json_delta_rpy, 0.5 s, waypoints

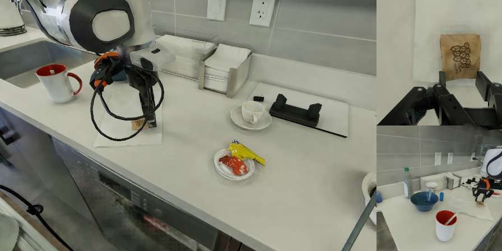R 421 -96 37, 3 -5 -100, 75 66 -1, 45. Camera 66 -427 399, 67 40 -63, 51 -86 0

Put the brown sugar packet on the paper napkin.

{"arm": {"position": {"x": -6.6, "y": 25.5, "z": -13.7}, "rotation": {"roll": 2.6, "pitch": 1.9, "yaw": -3.4}, "grip": 0.39}}
